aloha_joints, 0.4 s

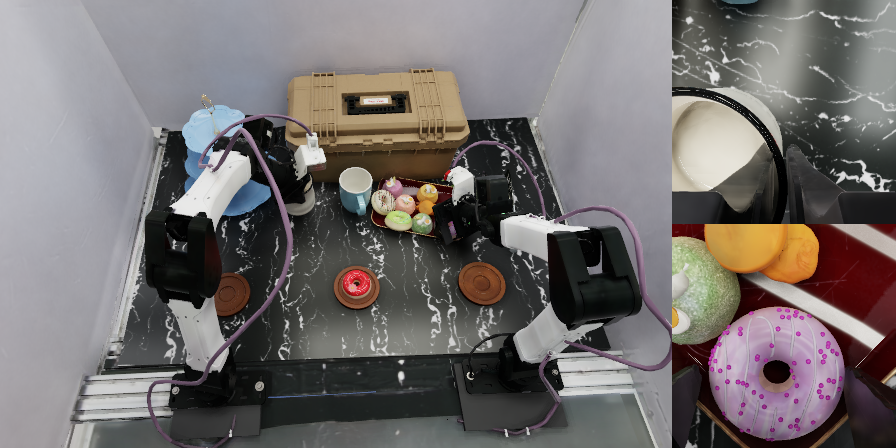R joints 6 93 42 2 -17 -17, 365 -236 38, 61 35 -71, 49 -87 0, 75. L joints -13 110 92 -50 40 59, 397 124 140, 14 -69 -71, -98 -19 -1, 7. Camera -163 50 934, 52 0 -86, -4 -100 -2
[-0.223, 1.920, 1.600, -0.876, 0.697, 1.023, 0.08, 0.104, 1.621, 0.731, 0.044, -0.296, -0.295, 0.83]

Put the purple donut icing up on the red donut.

[-0.224, 1.941, 1.601, -0.865, 0.698, 1.019, 0.00, 0.104, 1.622, 0.730, 0.048, -0.297, -0.296, 0.84]
